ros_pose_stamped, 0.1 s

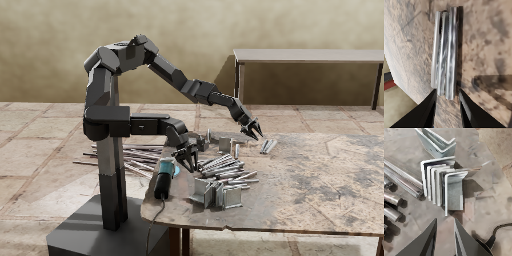R 506 -412 121, 48 -15 -87, -27 -96 1, 23. L 656 198 50, 69 0 -73, -73 0 -69, 30. Camera 969 -1739 804, -31 89 -34, 94 33 0
right_pose: {position: {x: 0.5065, y: -0.4118, z: 0.1215}, orientation: {x: 0.957, y: -0.131, z: 0.255, w: 0.041}}
right_gripper: {position: 0.0229}
left_pose: {position: {x: 0.6560, y: 0.1976, z: 0.0497}, orientation: {x: -0.657, y: 0.657, z: -0.262, w: 0.261}}
left_gripper: {position: 0.0304}

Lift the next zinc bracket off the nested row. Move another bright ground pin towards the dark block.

right_pose: {position: {x: 0.5065, y: -0.4123, z: 0.1215}, orientation: {x: 0.957, y: -0.132, z: 0.256, w: 0.041}}
right_gripper: {position: 0.0238}
left_pose: {position: {x: 0.6560, y: 0.1978, z: 0.0496}, orientation: {x: -0.657, y: 0.657, z: -0.262, w: 0.261}}
left_gripper: {position: 0.0319}
